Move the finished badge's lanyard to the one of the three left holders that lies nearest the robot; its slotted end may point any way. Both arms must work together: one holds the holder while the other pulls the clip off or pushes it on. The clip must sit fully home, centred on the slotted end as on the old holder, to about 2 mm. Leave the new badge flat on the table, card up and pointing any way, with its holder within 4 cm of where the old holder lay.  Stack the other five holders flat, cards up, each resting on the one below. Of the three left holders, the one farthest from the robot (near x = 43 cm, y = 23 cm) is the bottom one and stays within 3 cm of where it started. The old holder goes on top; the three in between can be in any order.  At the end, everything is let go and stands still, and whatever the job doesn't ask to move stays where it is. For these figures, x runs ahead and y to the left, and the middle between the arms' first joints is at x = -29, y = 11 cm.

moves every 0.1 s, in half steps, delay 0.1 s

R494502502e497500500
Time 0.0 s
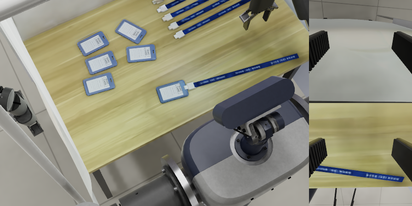C569 R592855468501600496590501545075e638822432 L405826369490597523449475582074e385797298

R473506512504500505500e489500499 L504500499
R447514521505496509500e476502496 L506500501
R419524525506494511500e462504495
R395530527507494512500e450504492
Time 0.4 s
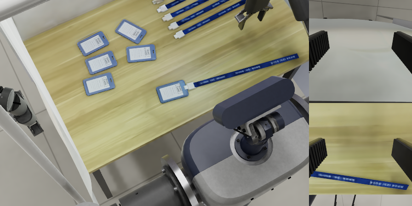C569 R584859471498600499588502546075e634823431 L405826369490597523449475582074e385797298

R374534526509492514500e441502489
R354538524511488517500e435502487
R336538521514486517500e426500483
R324536516517486517500e421496480
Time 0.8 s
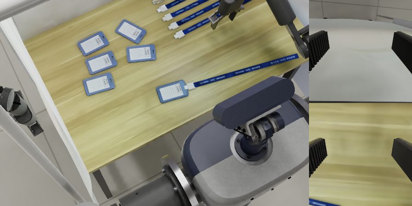C569 R555868477487599507584507553075e621823428 L405826369490597523449475582074e385797298

R313532506518482519500e416494476
R307528496520480517500e413490473
R300520484522480518500e412484472
R298508475525476518500e415480469
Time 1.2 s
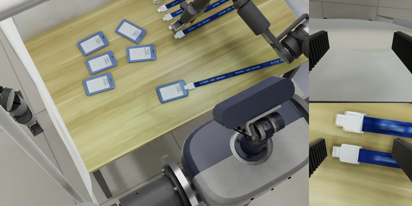C569 R516876478473594519575508565075e605822423 L405826369490597523449475582074e385797298

R300500463527474517500e415478466
R306490453528474518500e418476464
R314478441528472518500e425474463
R327470435528472518500e431472464
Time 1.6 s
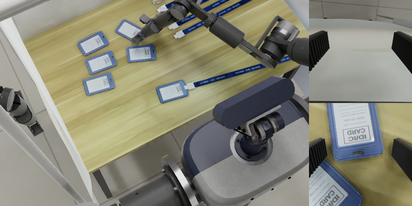C569 R476876469457585531561502579075e589818416 L405826369490597523449475582074e385797298

R339462431528472518500e438472466
R358460428527474517500e444474466
R377458430523476515500e452474470
R397460435520480515500e460478473
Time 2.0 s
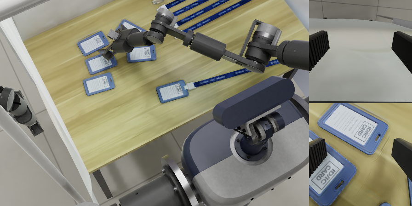C569 R447869455441572536545492589075e578813409 L405826369490597523449475582074e385797298

R420466447517484512500e468482477
R441472460512488508500e476484484
R465480477507492505500e485490491
R486488493e495496497
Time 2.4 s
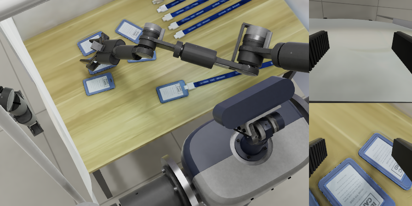C569 R434865446433565537537486592075e573810405 L405826369490597523449475582074e385797298

R495492504
R497492505
R498494504
R498494504
R497492505
R498496504
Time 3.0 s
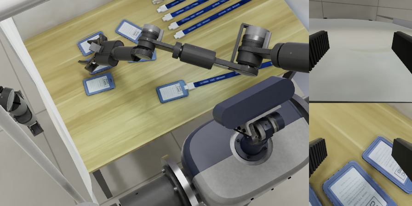C569 R434864446433565537536486592075e573810405 L405826369490597523449475582074e385797298

hold
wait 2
R500522503e500502497
R501564507e499504493
R505578506e499504493
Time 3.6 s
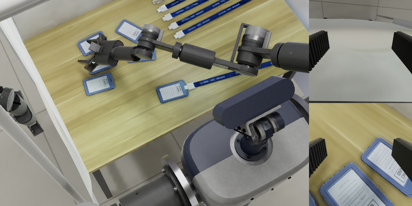C569 R433868448432564537537485592075e572810405 L405826369490597523449475582074e385797298

R507546502e500502497
R503512500
hold
hold
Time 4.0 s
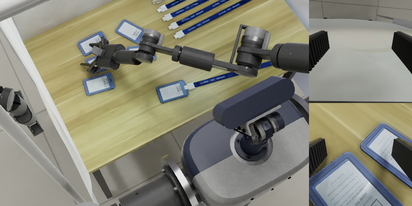C569 R434875448433564537537485592075e572810404 L405826369490597523449475582074e385797298

hold
R500508497e500502497
R499522493e498502494
R501526492e496502493
R501516494e499502496
R500504497
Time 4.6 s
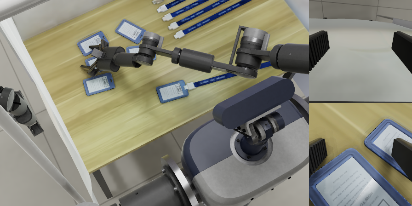C569 R434877447432564537537485592075e572810403 L405826369490597523449475582074e385797298

hold
hold
hold
R501506502
R501506502
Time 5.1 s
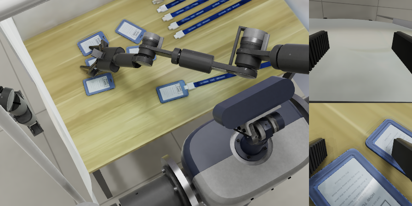C569 R434877447432564537537486592075e572810403 L405826369490597523449475582074e385797298

R512504508
R521504516
R520504515
R522502518
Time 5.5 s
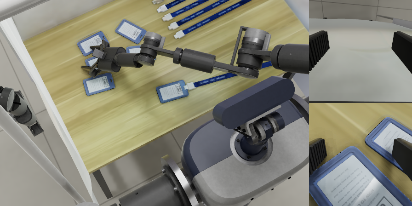C569 R436877448432564536536486592076e574812404 L405826369490597523449475582074e385797298

R524502519
R522502521e524504526
R522502521e523502528
R526502522
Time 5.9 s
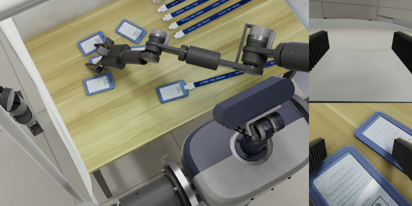C569 R440877450432564536536487592076e578814408 L405826369490597523449475582074e385797298

R522502521
R512486511
R500468500
R508476494497488500500
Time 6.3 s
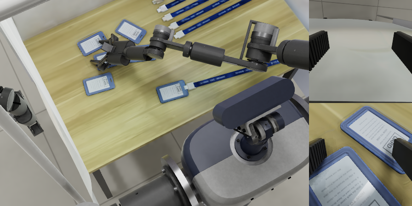C569 R443876453433565536536486592076e583814412 L405826369490597523449475582074e385797298

R518490490494476499500
R524500504496482498500
R524500504497482497500e530486543
R523500494495476497500e529482541
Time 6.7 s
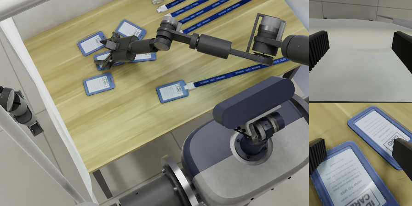C569 R446875449429566522520490597076e588814418 L405826369490597523449475582074e385797298

R524500504496480495500
R521500503496482498500
R519500498496482498500
R520502499495484497500
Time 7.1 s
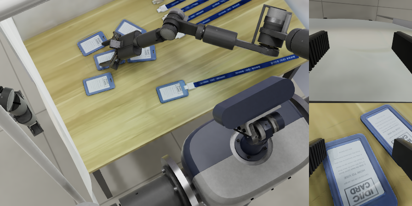C569 R450875447428569508504492600076e592812423 L405826369490597523449475582074e385797298

R516500500496486498500
R514498501496488498500
R512500498496490498500
R510498500497490500500
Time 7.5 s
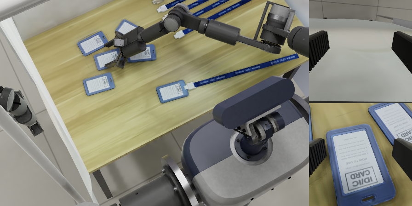C569 R453875446428570499493495600076e593811425 L405826369490597523449475582074e385797298

R512498498499490498500
R510500500499492498500
R507498499497492500500
R507500499497494500500
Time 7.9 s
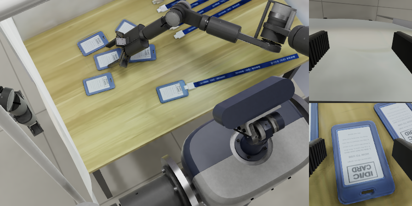C569 R455875445429570493486496599076e593810426 L405826369490597523449475582074e385797298

R506498501499494498500
R504498499499494498500
R503498500499496498500
R504500499500496500500
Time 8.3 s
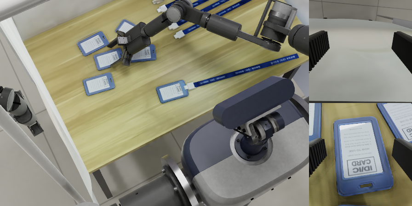C569 R457876446431571489482497598076e593809426 L405826369490597523449475582074e385797298

R504498499498494501500
R504498499
R506500501499496498500
R504498499499494498500
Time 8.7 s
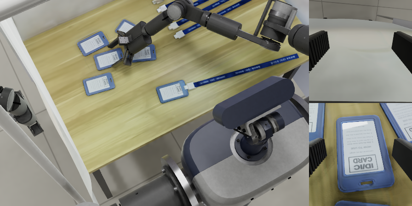C569 R458876445431571486478498598076e592809427 L405826369490597523449475582074e385797298

R503498500
R503498500500496500500
R504500499499494498500
R504498499497496500500
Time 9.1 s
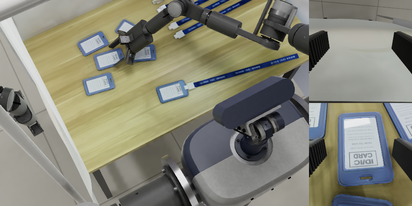C569 R460876446433572483475499597076e592808427 L405826369490597523449475582074e385797298

R502496499498496501500
R503500500
hold
hold
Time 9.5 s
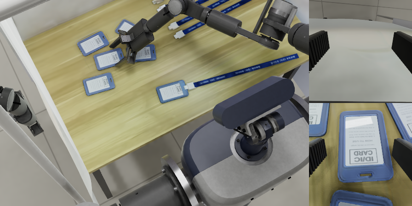C569 R460876445432571482473500596076e591807427 L405826369490597523449475582074e385797298

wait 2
R497502505500496500500e486488499
R492504509500492500500e464472494
R491504508499492498500e460470492
R493500501e476482493
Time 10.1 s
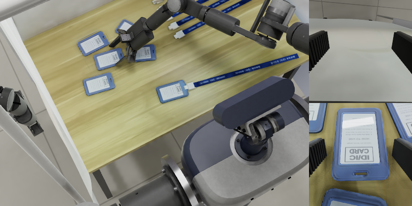C569 R459877447434572478469500595076e588804427 L405826369490597523449475582074e385797298

R494496499
hold
hold
hold
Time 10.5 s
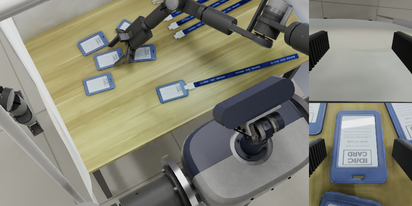C569 R459877447434572478468500595076e585802426 L405826369490597523449475582074e385797298

hold
R500504500e500502497
R500516497e496504495
R500518497e495502494
R502512499e497502497
hold
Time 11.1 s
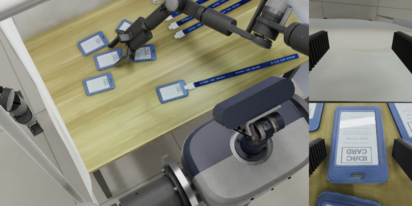C569 R459879447434572478468500595076e585803426 L405826369490597523449475582074e385797298

hold
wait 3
R500502500
R500502500500500500483
R499500498500500500483
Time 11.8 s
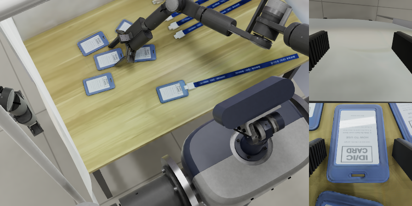C569 R459879447434572478468500595072e584803425 L405826369490597523449475582074e385797298

R500500500500500500487
R500500500500500500491
R500500500500500500491
R500500500500500500491
R500490500
R500480500
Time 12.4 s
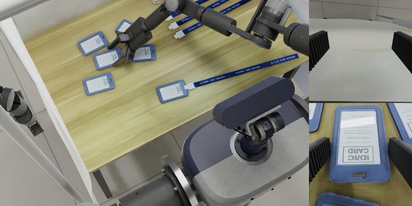C569 R458878447433571478469500595067e585802426 L405826369490597523449475582074e385797298

R498462501
R500446503
R501438504
R501438504
